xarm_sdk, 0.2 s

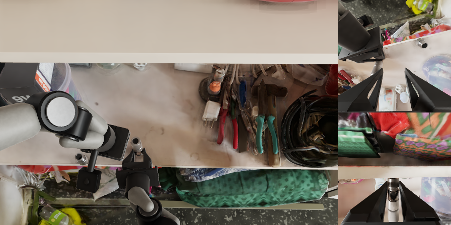R 473 -20 24, 90 7 -43, -8 100 0, 26. L 461 35 115, 15 0 -99, 22 97 3, 50. Camera 250 -113 737, 44 2 -90, 1 -100 -1
right.set_servo_cartesian([473.0, -20.1, 24.4, -179.4, 64.5, -174.7])
right.set_gripper_position(249)
left.set_servo_cartesian([461.3, 35.5, 114.9, 178.2, 8.5, 166.8])
left.set_gripper_position(469)

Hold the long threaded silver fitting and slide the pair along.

right.set_servo_cartesian([483.5, -51.2, 30.7, -179.6, 64.6, -174.8])
right.set_gripper_position(0)
left.set_servo_cartesian([453.6, 75.8, 99.4, 178.0, 14.5, 177.3])
left.set_gripper_position(504)
